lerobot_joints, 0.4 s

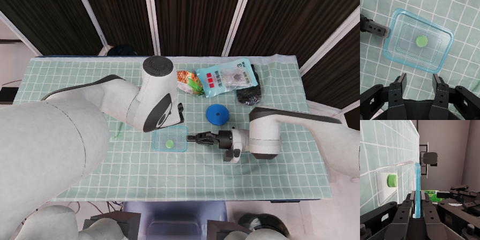R joints -62 51 52 -141 56 129 66, 391 -41 87, -3 99 -11, -1 11 99, 8. L joints -75 1 52 -141 -1 142 91, 439 67 145, -1 0 -100, -37 93 1, 44. Camera 170 -2 831, 37 2 -93, 9 -100 2
{"right_j1.pos": -62.1, "right_j2.pos": 51.0, "right_j3.pos": 52.4, "right_j4.pos": -141.1, "right_j5.pos": 56.0, "right_j6.pos": 128.8, "right_j7.pos": 66.4, "right_grip.pos": 9, "left_j1.pos": -75.0, "left_j2.pos": 1.5, "left_j3.pos": 52.2, "left_j4.pos": -141.0, "left_j5.pos": -1.5, "left_j6.pos": 141.6, "left_j7.pos": 91.4, "left_grip.pos": 51}

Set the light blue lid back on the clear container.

{"right_j1.pos": -62.2, "right_j2.pos": 50.4, "right_j3.pos": 52.0, "right_j4.pos": -141.8, "right_j5.pos": 55.9, "right_j6.pos": 128.1, "right_j7.pos": 66.3, "right_grip.pos": 0, "left_j1.pos": -75.1, "left_j2.pos": 1.5, "left_j3.pos": 52.2, "left_j4.pos": -141.0, "left_j5.pos": -1.5, "left_j6.pos": 141.6, "left_j7.pos": 91.4, "left_grip.pos": 51}
